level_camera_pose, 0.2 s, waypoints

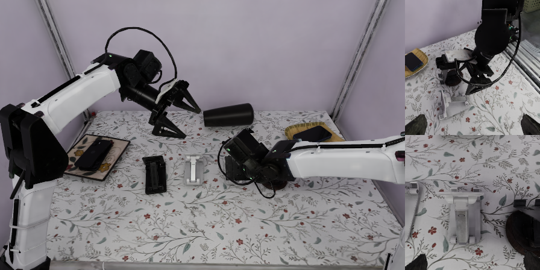R 125 551 499, -2 70 71, 100 -1 3, 94. L -42 382 505, 85 45 -28, -38 15 -91, 94. Camera 668, -1 65 76, 100 1 0
R531638375498570571600499503094 L490596376585545472462515409094

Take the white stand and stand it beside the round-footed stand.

R551619376497574567599493513095 L490596376585545471462515409095
